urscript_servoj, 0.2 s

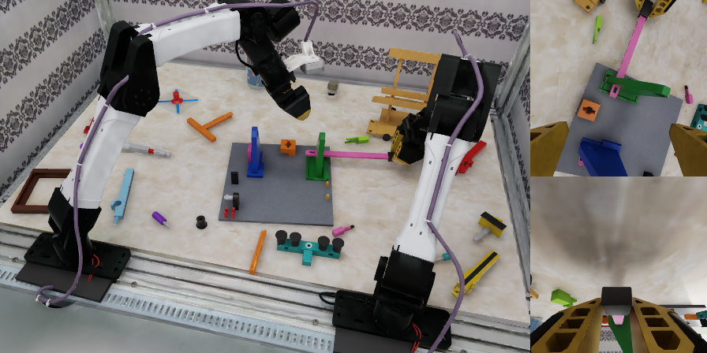R joints -11 133 106 -74 -28 67, 411 -296 40, -8 49 -87, -99 -16 1, 22. L joints -34 129 126 -65 22 16, 378 -57 164, 6 -50 -86, -85 -48 22, 92. Camera -433 -181 755, 69 17 -70, 23 -97 -1
servoj([-0.1888, 2.3222, 1.8579, -1.2906, -0.4941, 1.1741]) # right
rq_move(196) # right
servoj([-0.5983, 2.2459, 2.2053, -1.1405, 0.3864, 0.2857]) # left
rq_move(2) # left

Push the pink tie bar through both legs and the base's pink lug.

servoj([-0.1175, 2.2727, 1.7738, -1.2001, -0.5057, 1.2788]) # right
rq_move(255) # right
rq_move(0) # left
